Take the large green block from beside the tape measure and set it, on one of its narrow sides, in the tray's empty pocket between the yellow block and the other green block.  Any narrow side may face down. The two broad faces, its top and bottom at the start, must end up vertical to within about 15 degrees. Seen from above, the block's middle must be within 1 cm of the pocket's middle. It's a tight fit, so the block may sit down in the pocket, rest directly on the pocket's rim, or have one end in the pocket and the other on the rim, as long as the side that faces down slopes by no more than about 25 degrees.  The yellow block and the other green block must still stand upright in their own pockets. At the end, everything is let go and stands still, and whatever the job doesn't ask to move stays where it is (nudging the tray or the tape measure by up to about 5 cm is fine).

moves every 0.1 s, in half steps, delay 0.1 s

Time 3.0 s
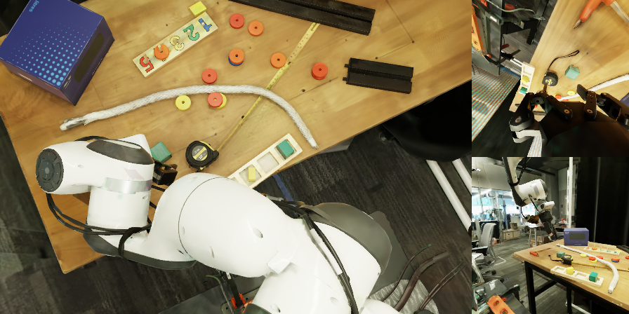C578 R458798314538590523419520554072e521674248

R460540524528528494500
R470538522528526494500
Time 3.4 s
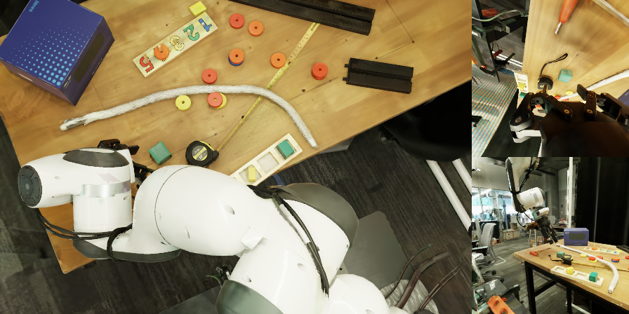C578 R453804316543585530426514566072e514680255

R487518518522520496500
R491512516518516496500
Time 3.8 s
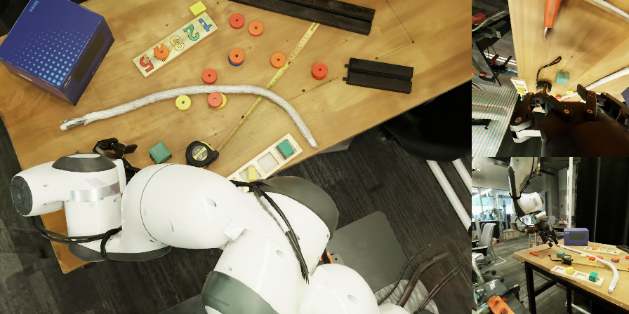C578 R451808317546582534432508573072e510684257

R501512515522516496500
R502510512520514497500
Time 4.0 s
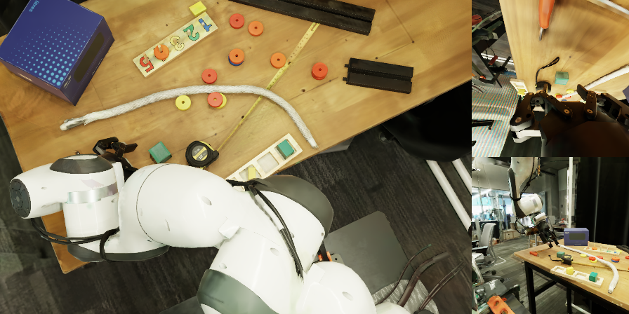C578 R450809317548580536435505575072e508685258

R502504510514510497500
R502500510509506497500
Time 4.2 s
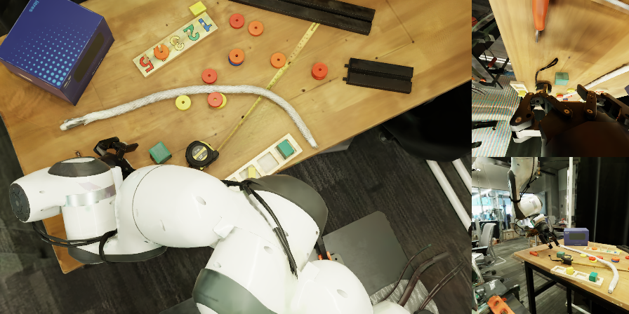C578 R450811317549579538437502578072e507686258

R502494512507504497500
R502492512506502498500
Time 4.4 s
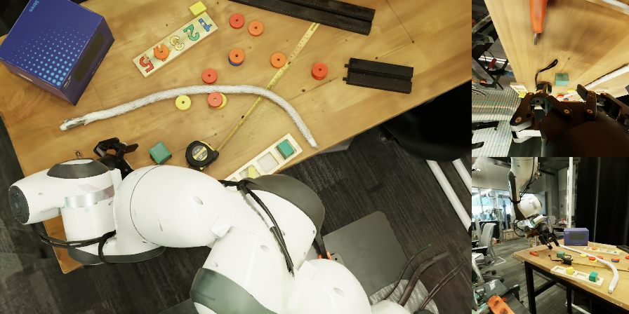C578 R450811317550578538438502578072e506686258

R503492509
R503494507
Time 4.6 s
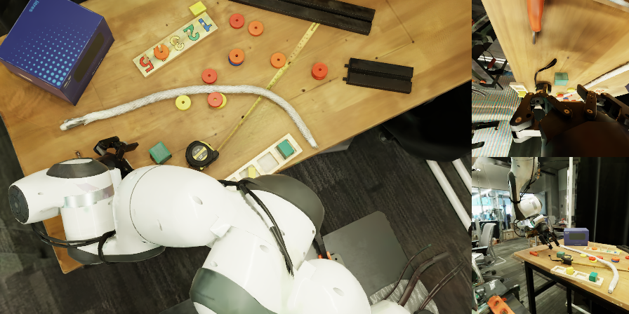C578 R450810318550578538438501578072e506686258

R501496504
hold
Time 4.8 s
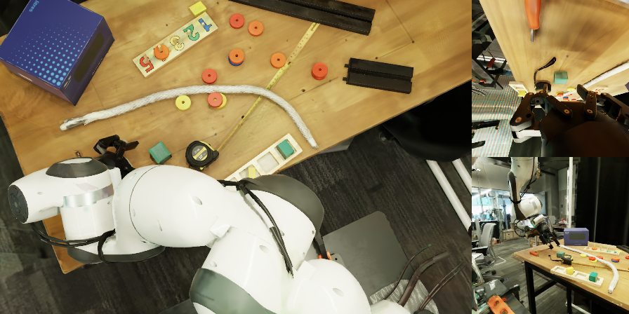C578 R451810319550577539438501579072e506686258

hold
hold
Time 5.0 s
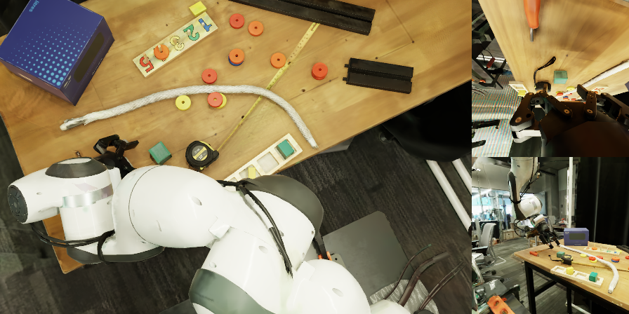C578 R451810319551577539438500579072e506686258

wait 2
R511516511
R518526519500502500500
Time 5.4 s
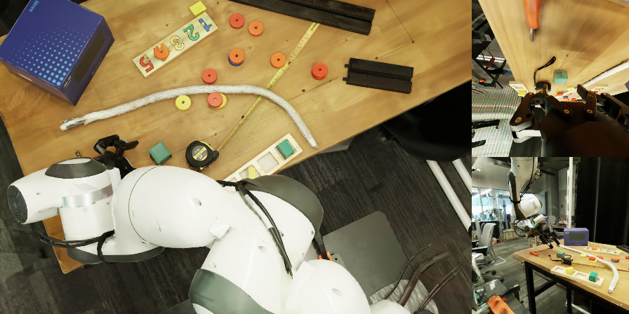C578 R451810319551577539438500579072e506687258

R518528521
R515534518
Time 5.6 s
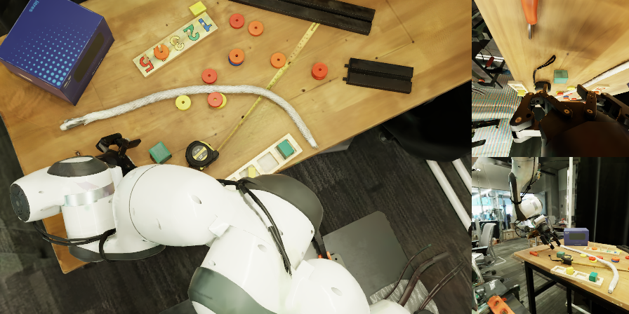C578 R452811320552576539439501579072e505687259

R507534512
R503532509
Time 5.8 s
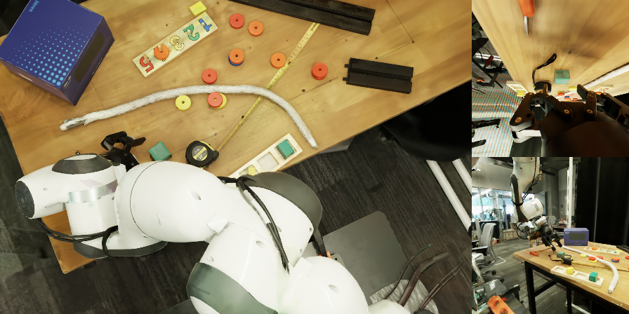C578 R454813321553575539439501580072e505688260

R501530508
R498524507
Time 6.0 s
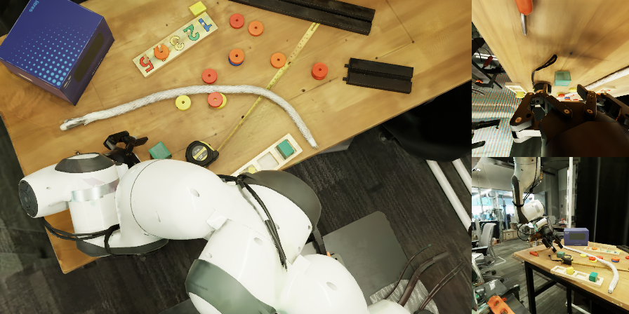C578 R455815322553575539439501580072e505689261

R498522505
R498522505
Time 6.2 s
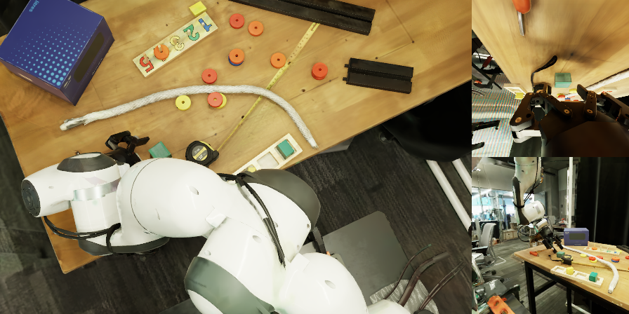C578 R456816323553575539440501580072e505689261

R498520505
R498518505
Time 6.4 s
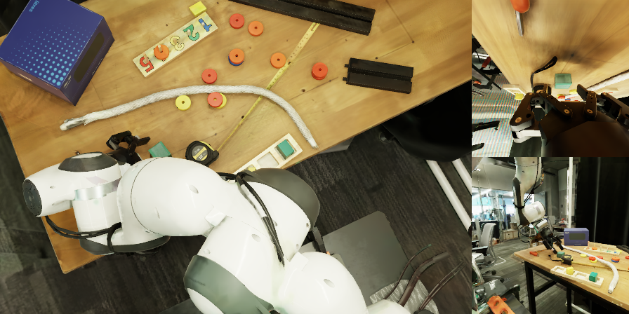C578 R456817323553575539440501580072e504690262

R498516505
R497514503
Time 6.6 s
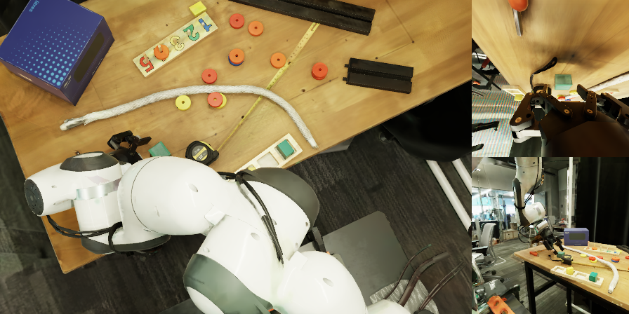C578 R456818323553575539440501580072e504690262

R496512501
R494510502498500505460
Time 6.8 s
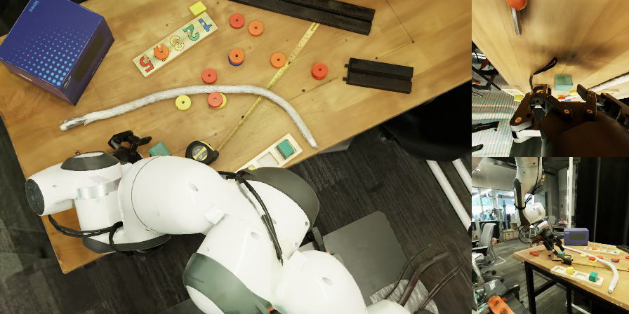C578 R456818323553575539440501580072e504690262

R494508502498500505460
R494508502498498505460
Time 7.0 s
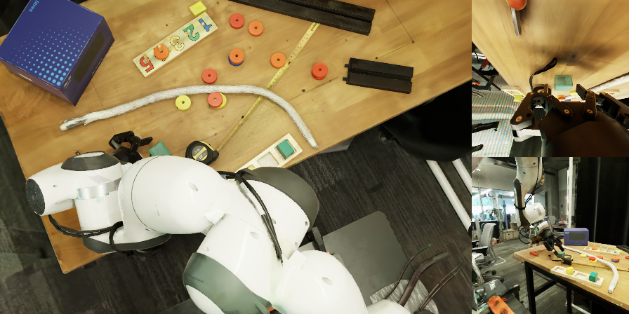C578 R456819323553575539440501580063e504690262

R494508500498498505460
R496506500498498505460
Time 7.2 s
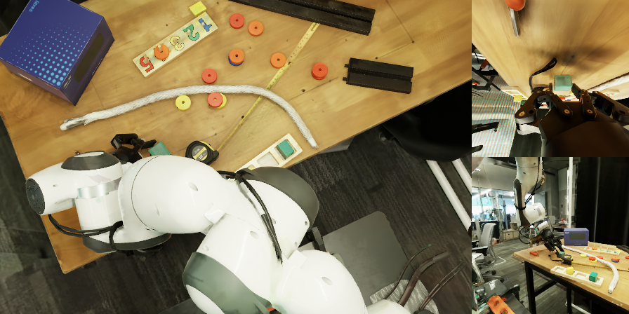C578 R456819324553575539440501580044e504691262

R500506500497500503460
R500506500497500503461
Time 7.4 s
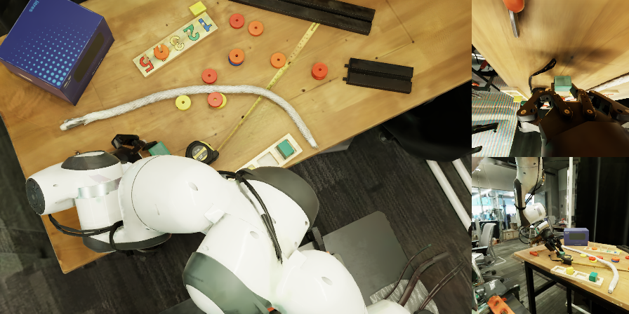C578 R456819324552576539439501580039e504691262

R499506498499500503461e498496494
R499506498e498496494
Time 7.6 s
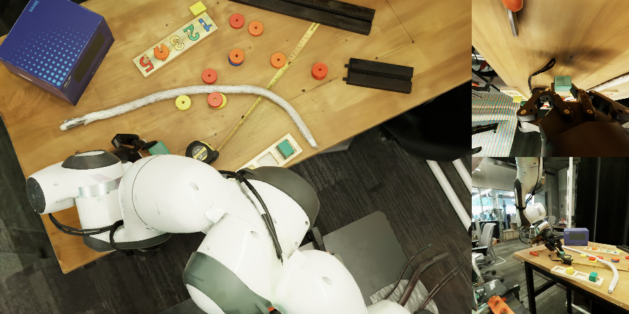C578 R456819324552576539440501580039e504691263

R500506496
R500506494
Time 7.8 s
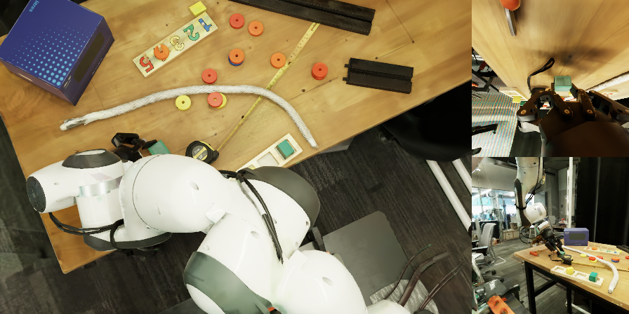C578 R456819324552576539440500580039e504690263

R502506493
R501506491
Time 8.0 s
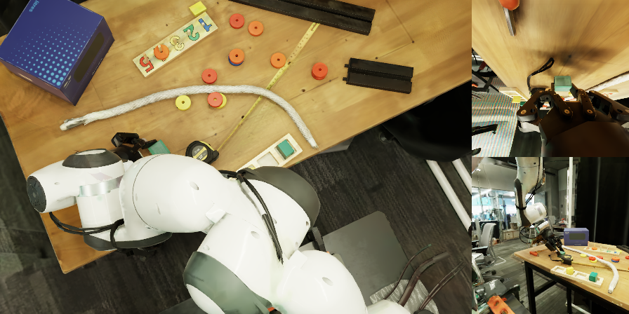C578 R456819325552576539440500580039e504690262

R501506491
R501506491
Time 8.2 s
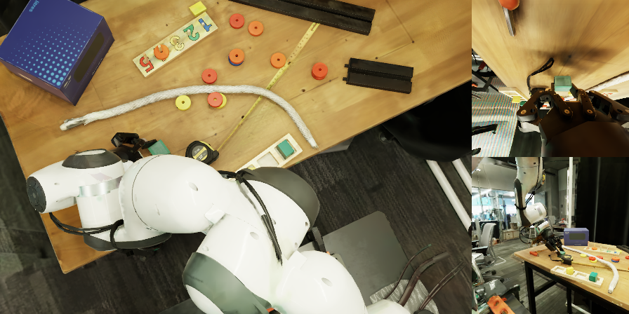C578 R456819325552576539439500580039e504690262

R501506491
R501506491
R501506491
R501506491
R501506491
R501506491
R501506491
R501506491
R501506491
R501506491
R503486490490500508490
R505468490485500516490
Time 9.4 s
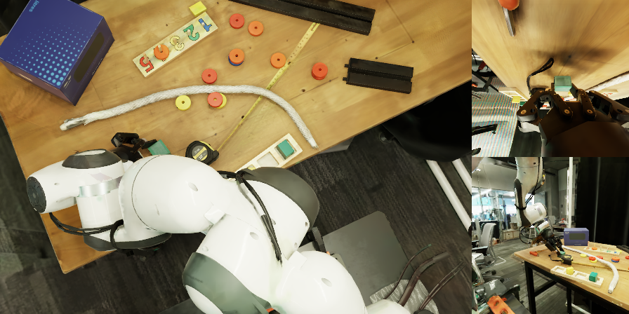C578 R455819325551576539439500580039e505690262

R517442489476500528490
R534416487470498535490
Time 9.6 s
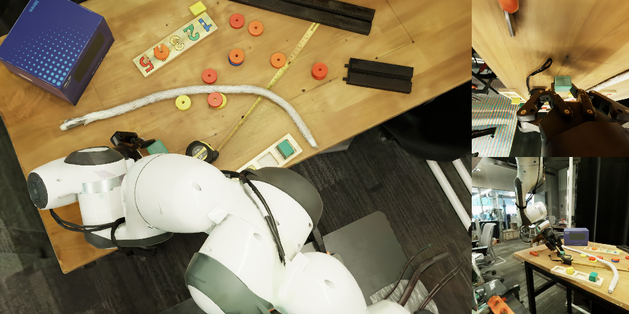C578 R454819325547580537440499580039e506689262

R558400485469498537490
R577394482469496537490
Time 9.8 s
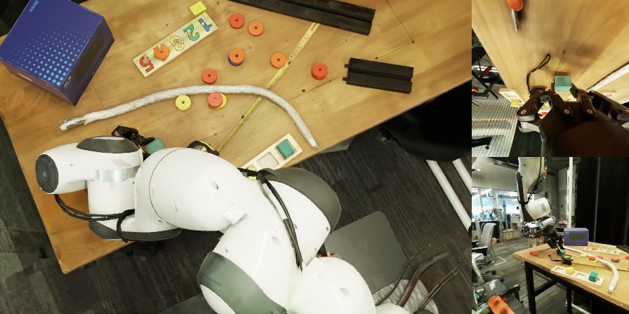C578 R455815325539587530440499580039e512684260

R593406474471496536490
R603420468470496535490
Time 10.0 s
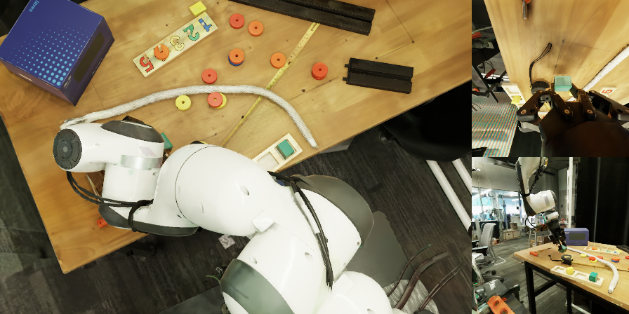C578 R459809326528593522441499581039e519679256

R584444467479496523490
R584456467481494522490
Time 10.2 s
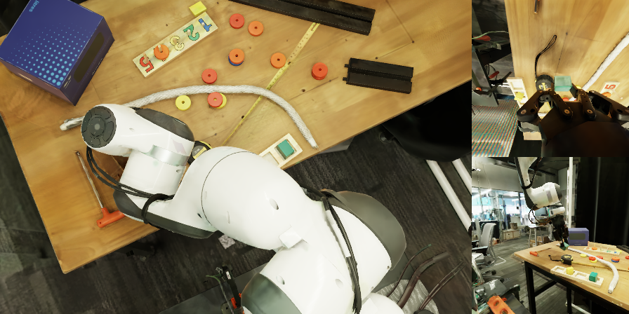C578 R465804326519597515441499581039e526674251

R582464463477494525490
R568472464481494522490
